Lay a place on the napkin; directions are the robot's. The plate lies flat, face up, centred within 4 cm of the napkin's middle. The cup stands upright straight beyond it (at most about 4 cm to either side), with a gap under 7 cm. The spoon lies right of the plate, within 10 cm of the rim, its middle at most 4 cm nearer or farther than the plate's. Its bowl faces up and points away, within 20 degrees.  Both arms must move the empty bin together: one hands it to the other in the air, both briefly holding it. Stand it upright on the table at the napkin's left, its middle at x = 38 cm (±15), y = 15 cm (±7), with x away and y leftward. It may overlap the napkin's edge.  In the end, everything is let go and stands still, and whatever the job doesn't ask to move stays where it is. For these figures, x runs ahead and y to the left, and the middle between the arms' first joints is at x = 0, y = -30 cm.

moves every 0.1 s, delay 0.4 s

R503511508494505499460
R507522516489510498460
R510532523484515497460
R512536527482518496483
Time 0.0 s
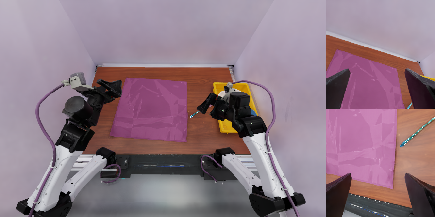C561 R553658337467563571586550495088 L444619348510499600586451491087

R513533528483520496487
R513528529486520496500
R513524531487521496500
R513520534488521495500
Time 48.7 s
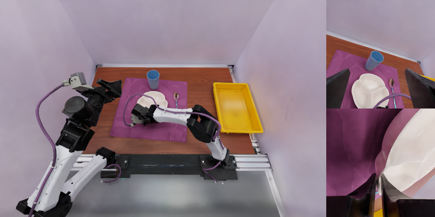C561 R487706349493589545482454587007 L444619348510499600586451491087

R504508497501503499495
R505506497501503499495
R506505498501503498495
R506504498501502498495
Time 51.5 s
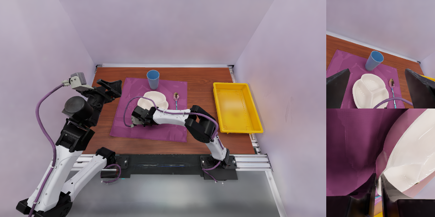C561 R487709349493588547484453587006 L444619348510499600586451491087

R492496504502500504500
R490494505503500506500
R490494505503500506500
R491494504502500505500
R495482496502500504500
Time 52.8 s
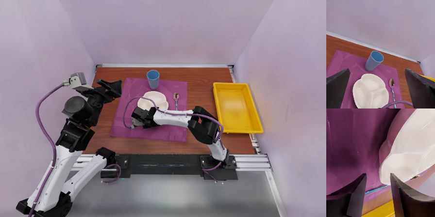C561 R489704345495588547484453587038 L444619348510499600586451491087

R555495504500526504500
R553494504501525505500
R550491503501524507500
R548490503502524507500
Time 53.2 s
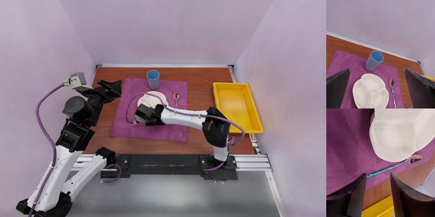C561 R500695344498587549502451587038 L444619348510499600586451491087

R548491504502524507500
R548493504502524507500
R548495503502524507500
R547495503502524507500
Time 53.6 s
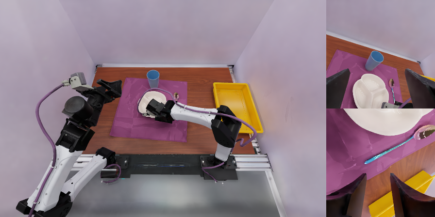C561 R515694347506587549526451584038 L444619348510499600586451491087

R545494503502524507500
R545495504502524507500
R545496503502523507500
R546497501501523507500
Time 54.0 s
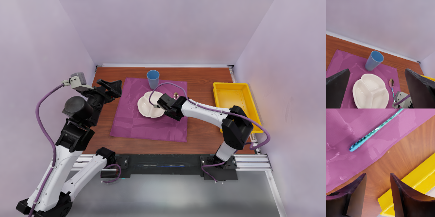C561 R528693349512587548545452576038 L444619348510499600586451491087

R544497501501522507500
R542497502501522508500
R541498501500522508500
R540499500500522509500
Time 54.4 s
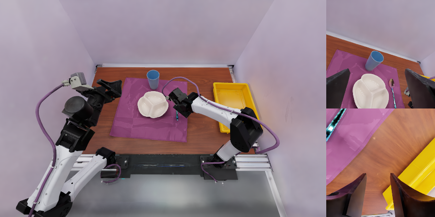C561 R545691353520586546566453559038 L444619348510499600586451491087

R539500499500521509500
R539500498500521509500
R538500499500520509500
R523500497499514508500
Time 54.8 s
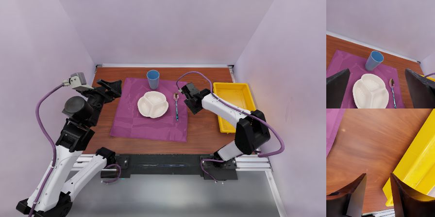C561 R560690356526586543580456540038 L444619348510499600586451491087

R519500498499512508500
R515499499500511508500
R518498500500512507500
R513497500500509506500
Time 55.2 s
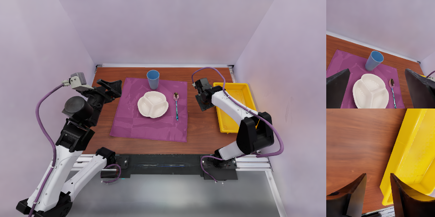C561 R572689357531587538589459522038 L444619348510499600586451491087

R508496501501507506500
R504496502501506506500
R505495503501506506500
R505495504501506505500
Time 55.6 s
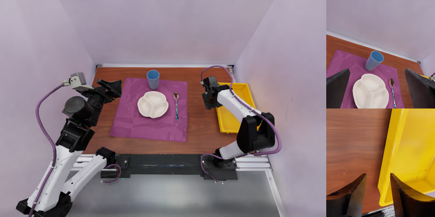C561 R581690357532588534592463509038 L444619348510499600586451491087

R503495503501505505500
R502497503500505505500
R502498502500505505500
R503498503500505505500
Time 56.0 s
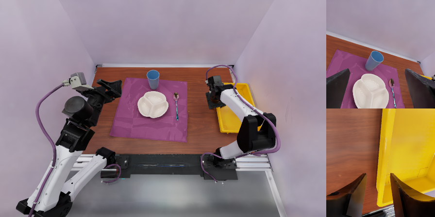C561 R585690358532589533593465503038 L444619348510499600586451491087

R500499502499503504500
R497500501499502504500
R494500501499501504500
R494500501499500504500
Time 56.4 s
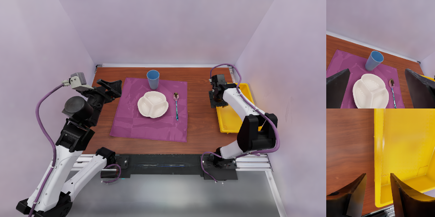C561 R588689358533589532594466498038 L444619348510499600586451491087

R494500501499500504500
R494499501499500503500
R495499500
R497500500
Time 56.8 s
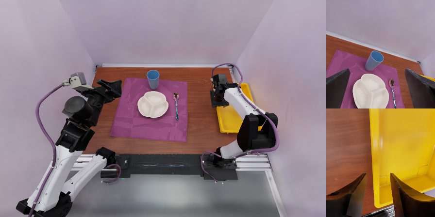C561 R588689359533589532594466497038 L444619348510499600586451491087

R498500499
hold
hold
hold
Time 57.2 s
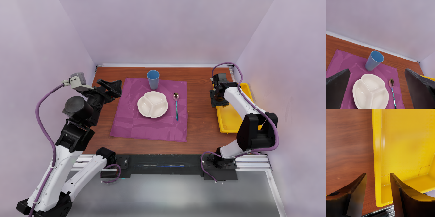C561 R587689359531590531595469497038 L444619348510499600586451491087

hold
R504512505500500500512
R509523510500500500512
R509522510500500500509
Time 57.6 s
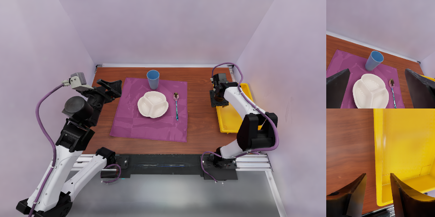C561 R587689359530590531595469497038 L444619348510499600586451491087

R511527510
R511528507
R510530506
R507524504
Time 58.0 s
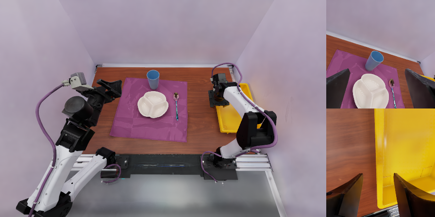C561 R588692361530590530595470496050 L444619348510499600586451491087

R507521503500497499500
R506517504501497499500
R507518502
R507519500
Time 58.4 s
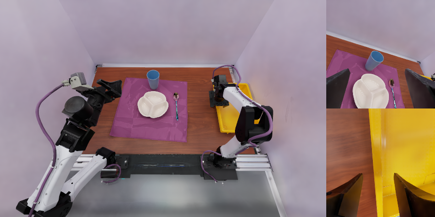C561 R591699363530591529595470494050 L444619348510499600586451491087

R506518499
R506517499
R506517499
R506516498
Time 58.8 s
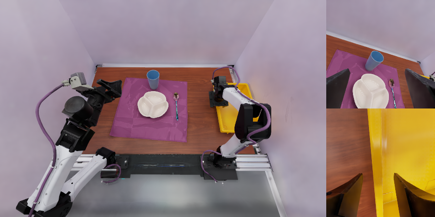C561 R592701365530590531595470494050 L444619348510499600586451491087

R505514497
R504511496
R503509495
R503508494
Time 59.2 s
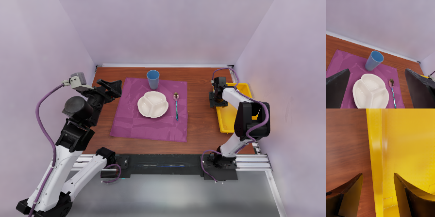C561 R592704366530590532595470494050 L444619348510499600586451491087

R503508494498498499500
R502507494
R502504497
hold
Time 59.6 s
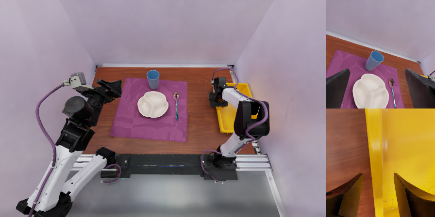C561 R593705367530590532595470494050 L444619348510499600586451491087

hold
hold
hold
hold
